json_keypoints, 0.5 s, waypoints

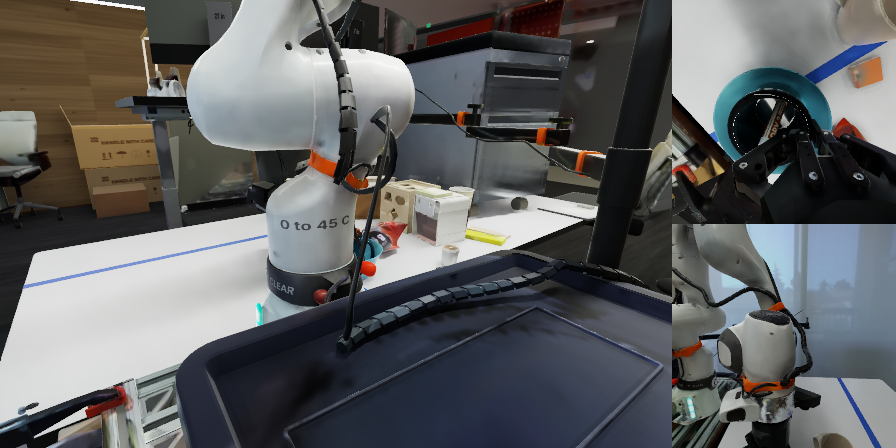R 305 -260 91, 0 1 -100, 85 -53 -1, 13. Camera -372 213 376, 79 -54 -31, -56 -83 0
{"arm": {"points": [305.8, -260.6, 210.6, 291.7, -251.0, 90.7, 319.2, -268.3, 90.5]}}

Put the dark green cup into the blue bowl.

{"arm": {"points": [307.6, -258.5, 205.1, 284.9, -244.4, 85.0, 330.4, -273.0, 85.1]}}
